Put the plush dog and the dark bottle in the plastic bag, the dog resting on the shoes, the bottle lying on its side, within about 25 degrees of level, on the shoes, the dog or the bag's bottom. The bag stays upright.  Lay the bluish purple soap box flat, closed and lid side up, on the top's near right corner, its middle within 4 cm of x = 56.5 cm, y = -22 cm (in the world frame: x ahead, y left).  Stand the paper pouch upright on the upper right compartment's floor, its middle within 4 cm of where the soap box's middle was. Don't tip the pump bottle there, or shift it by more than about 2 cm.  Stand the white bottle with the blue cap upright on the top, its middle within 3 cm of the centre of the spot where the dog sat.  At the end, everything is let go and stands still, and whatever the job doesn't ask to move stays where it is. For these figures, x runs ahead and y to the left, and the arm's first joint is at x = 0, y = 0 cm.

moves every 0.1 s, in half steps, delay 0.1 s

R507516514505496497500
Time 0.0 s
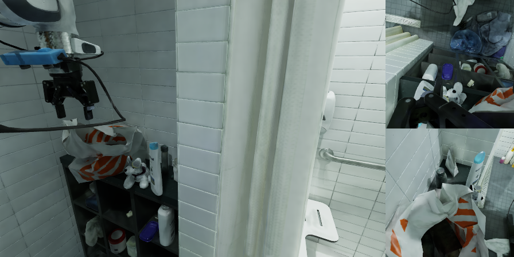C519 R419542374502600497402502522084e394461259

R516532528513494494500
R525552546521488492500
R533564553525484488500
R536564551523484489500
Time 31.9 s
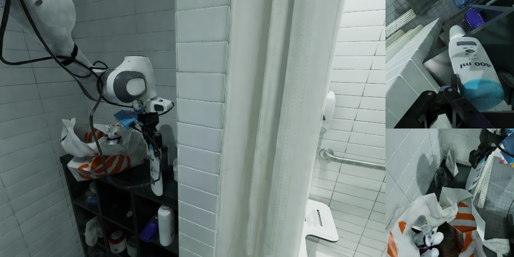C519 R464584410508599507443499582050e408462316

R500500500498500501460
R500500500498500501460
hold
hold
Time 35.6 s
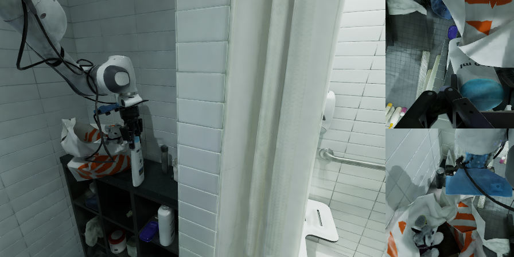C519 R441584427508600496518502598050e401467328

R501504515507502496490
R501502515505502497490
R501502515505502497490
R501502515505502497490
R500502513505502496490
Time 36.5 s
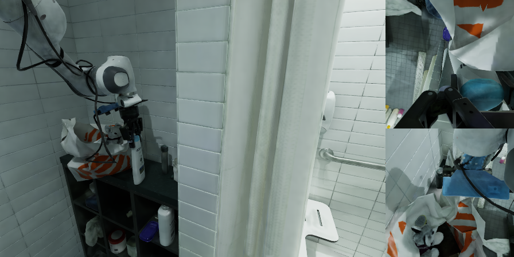C519 R441584429509600499519499598050e401467328

R505502497
R505502497
R505502497
R505502497
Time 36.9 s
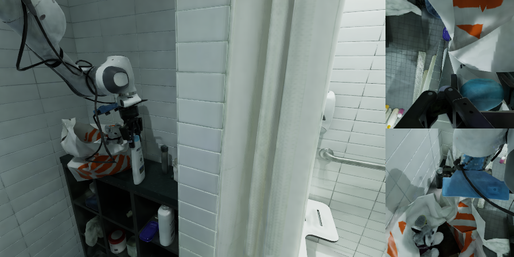C519 R441584430510600499520499598050e401467328

R505502497
R505502497
R505502496
R505502496
R503502496
R501502497
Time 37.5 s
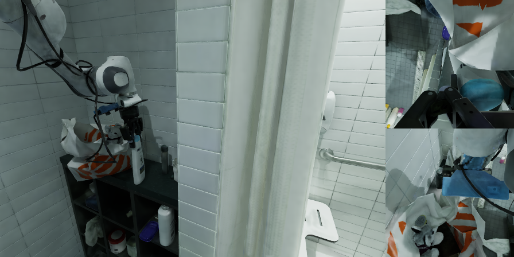C519 R441584430510599499519499598050e401467328

R500502496
R500502496
R500502496
R500502496
R500502496500500500519
R500502496500500500519
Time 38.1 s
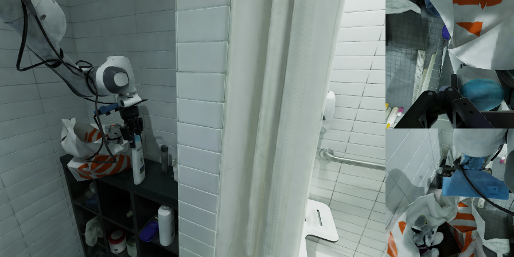C519 R441584430511599499519499598050e401467328

R500502496500500500519
R496500497499500503512
R495494503
R493492504
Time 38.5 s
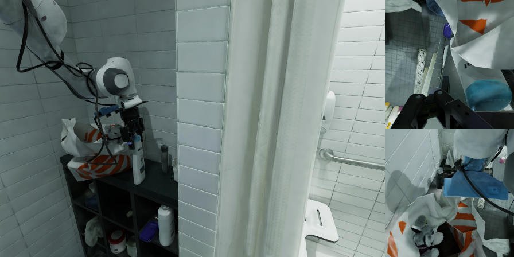C519 R442585429511599498519500598069e401467329

R493492504
R493492504
R493492504
R493492504
R495492503
R494494501
R493498499
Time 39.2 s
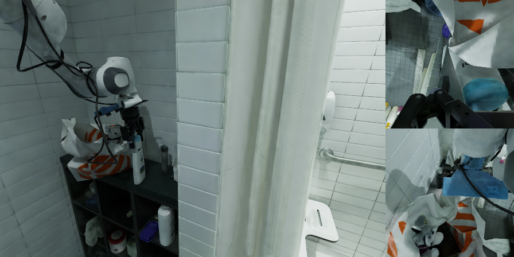C519 R442585429511599499519499598069e401467328

R494500496
R494478496
R495454498
R494418501500498500500
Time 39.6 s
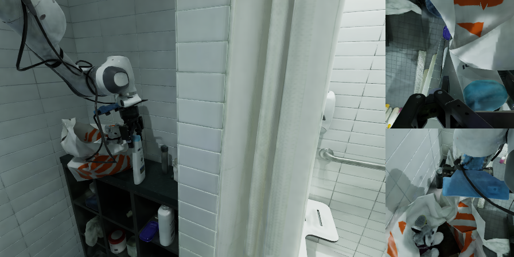C519 R441583429510599498520500598069e401467328

R495390503501494497500
R509398505505480491500
R525416506506468484500
R540452505506458479500
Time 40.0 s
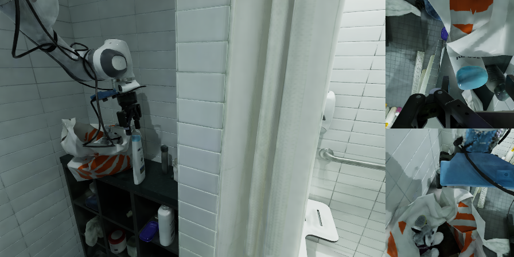C519 R440569431509600501515497599069e401464322

R546480504507452477500
R553496508507450474500
R557504508510448475500
R556504506510448475500
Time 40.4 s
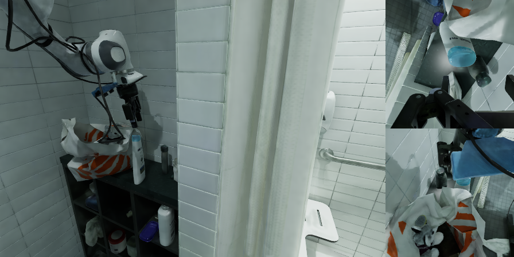C519 R445563433517598508493494600069e402462319

R555502504511448477500
R553498503511448477500
R551496504511446477500
R549496505511446477500
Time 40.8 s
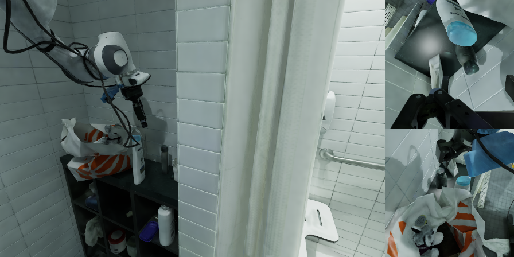C519 R452563436523596517468491594069e403462317

R548496503511446477500
R546498504510446475500
R546500504510446475500
R541512507511448477500
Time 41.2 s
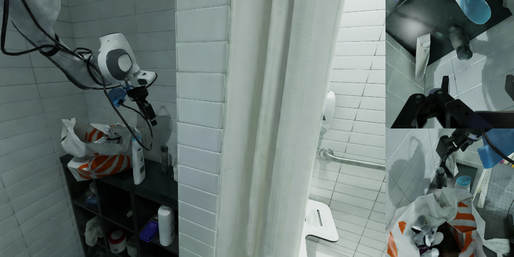C519 R458562438526592529444490583069e405461316

R538522510511448477500
R529542515510450480500
R526558521510452480500
R524576526508454480500
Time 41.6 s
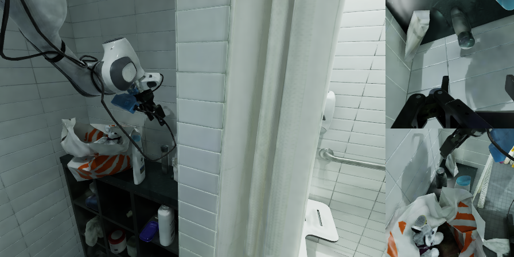C519 R464563440527588540425493566069e407462317

R524586531508456480500
R519572524506468486500
R519564522506472486500
R517554521507476488500
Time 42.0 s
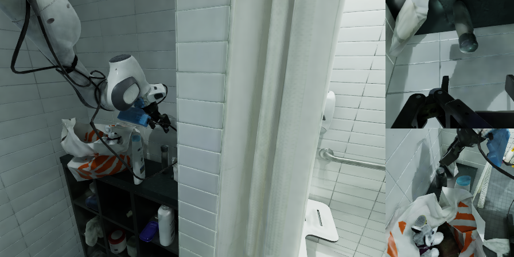C519 R466573443524585547413496550069e410465323

R517546521507478488500
R516544519505480488500
R515534517505486491500
R515530517505488491500
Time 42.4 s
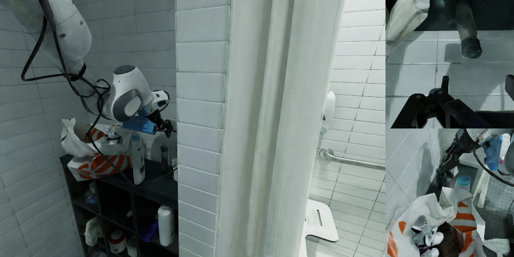C519 R467579445522583551409499541069e415468327

R513526518505490493500
R513526518505488493500
R513526518505488493500
R515528517505490493500
